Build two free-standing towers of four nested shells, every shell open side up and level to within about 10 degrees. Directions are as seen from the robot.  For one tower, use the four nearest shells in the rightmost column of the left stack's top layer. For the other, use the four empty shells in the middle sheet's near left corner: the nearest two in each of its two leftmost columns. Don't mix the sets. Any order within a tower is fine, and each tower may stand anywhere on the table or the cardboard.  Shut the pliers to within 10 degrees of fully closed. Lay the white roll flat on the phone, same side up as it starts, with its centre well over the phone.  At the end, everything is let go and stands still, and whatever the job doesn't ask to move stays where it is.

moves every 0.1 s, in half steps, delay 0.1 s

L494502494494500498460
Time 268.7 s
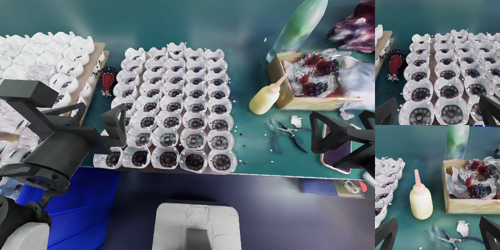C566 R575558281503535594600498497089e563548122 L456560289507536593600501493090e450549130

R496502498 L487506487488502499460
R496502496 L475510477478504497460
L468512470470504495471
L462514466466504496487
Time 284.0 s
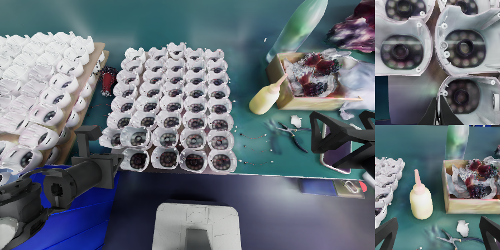C566 R575558281503535594600498497089e563548122 L452596267518585549598484491004e372518163

L494394492500506498497
L496402498502506500497e470458497
L500430498e484474495
L505474490
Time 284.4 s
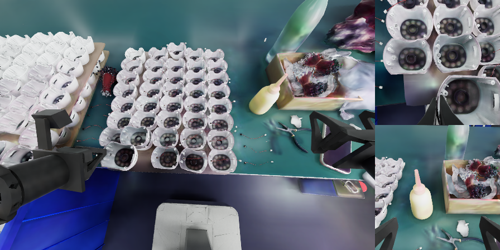C566 R575558281503535594600498497089e563548122 L450577267519585550598484488004e366510163

L509500484
L504500496
L502496500
L502496502
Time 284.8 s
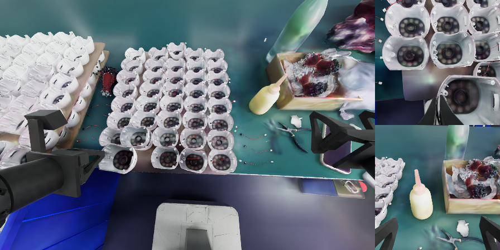C566 R575558281503535594600498497089e563548122 L451576265520585548598483488004e366510162

L502496502
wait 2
L501500516500496498497
L502500532498492498497
L501496554498486498497
L505494562498484496497
L509496556500486496497
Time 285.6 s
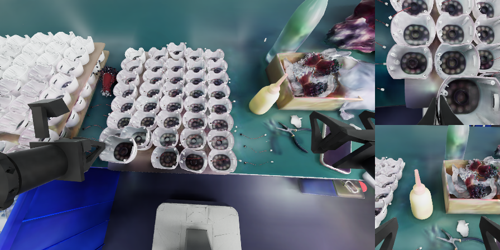C566 R575558281503535594600498497089e563548122 L450576272518586547598483495004e370515165

L508498544500490496497
L506500534498492496497
L503502528498494498497
L503500520
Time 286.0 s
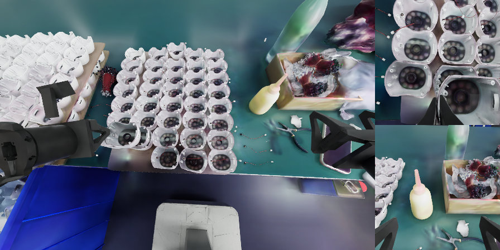C566 R575558281503535594600498497089e563548122 L451576280516586548598481502004e375522169

L504506510500498498497e499498514
L502512504e495494512
L500512502
L496508506
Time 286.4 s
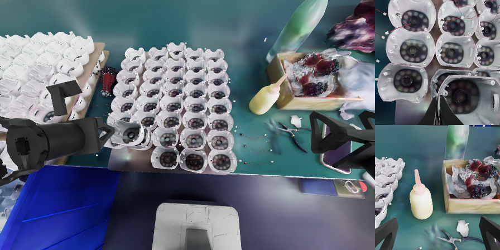C566 R575558281503535594600498497089e563548122 L452578281517587547598479504004e376523171

L500512504
L502512502
L500506502
hold
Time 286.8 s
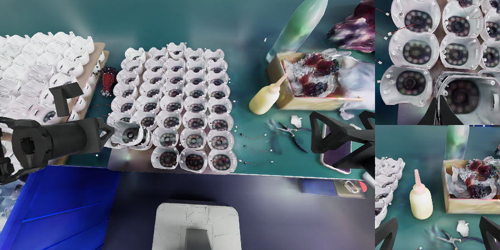C566 R575558281503535594600498497089e563548122 L451580281516587547598480504004e376523171

hold
hold
L504506502
L504512504504502498497
L504518502
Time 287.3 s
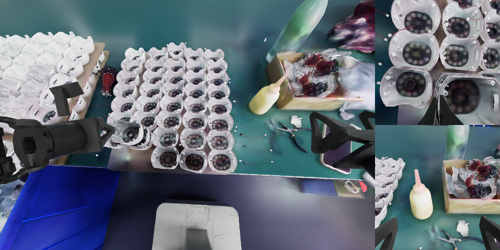C566 R575558281503535594600498497089e563548122 L451581282517586548598479503004e376524171

L500514500
L500512500
L502512500500502500497
L502510498
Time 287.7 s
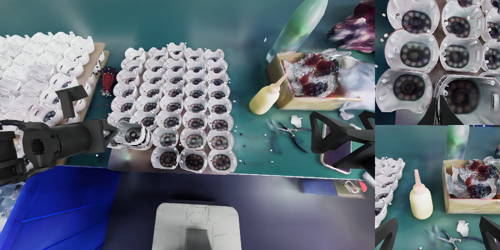C566 R575558281503535594600498497089e563548122 L452583282517586548598479502004e376524171

L498508498
L500506498
L500506498500502500519
L500504498500502500519
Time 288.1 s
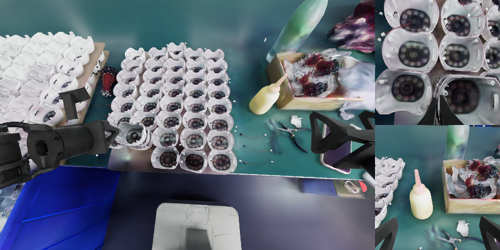C566 R575558281503535594600498497089e563548122 L452584282518586549598479501006e377524171

L500502498500500500514
hold
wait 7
L500486498
L500472496
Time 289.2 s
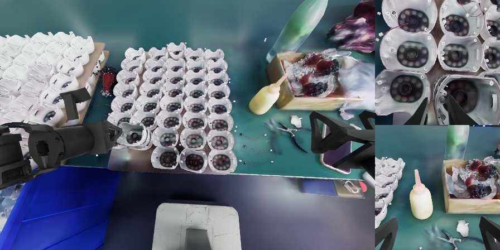C566 R575558281503535594600498497089e563548122 L452584282518585549598478501021e376524171

L500460494
L496456494
L464476498498502502500
L438498503498504502500
